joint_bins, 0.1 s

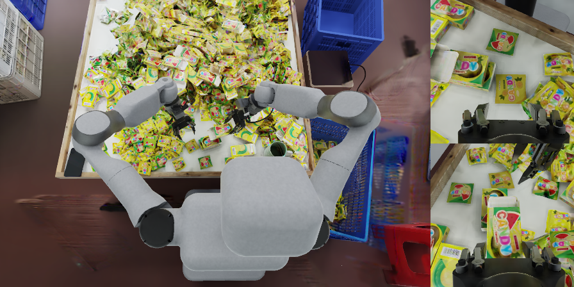R joints -133 -63 71 89 62 1 -43, 439 -8 76, -17 49 -86, 94 33 0, 55. L joints 146 49 -88 -82 -23 -30 70, 412 179 39, -36 -22 -91, -51 86 -1, 64. Camera 5 52 1214, 30 0 -95, -1 -100 0

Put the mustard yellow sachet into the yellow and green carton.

128 128 128 128 128 128 128 42 128 128 128 128 128 128 128 184
